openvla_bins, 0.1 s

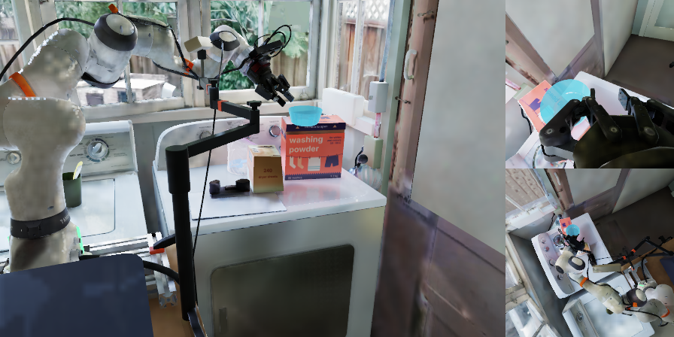R 113 -227 1350, 67 72 -19, -64 43 -64, 46. Camera 565, 0 -94 -34

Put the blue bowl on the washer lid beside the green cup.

131 129 128 128 128 127 131
